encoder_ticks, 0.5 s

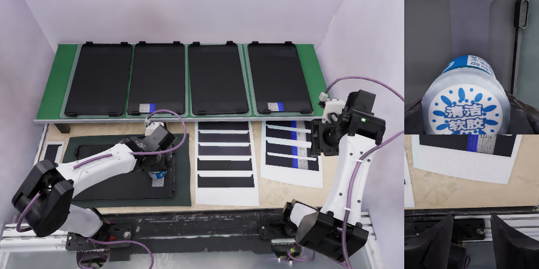R joints -27 61 72 -79 -9 -23, 174 -375 215, 39 -3 -92, -4 -100 2, 40. L joints -46 81 48 -35 -19 -40, 221 128 56, 46 -2 -89, -4 -100 0, 67. Camera -180 19 963, 49 -6 -87, -6 -100 3
1743,2748,2871,1151,1943,1789,40,1529,2972,2593,1648,1832,1595,67

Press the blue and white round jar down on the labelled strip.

1746,2744,2887,1148,1927,1793,40,1527,2986,2568,1620,1843,1594,55
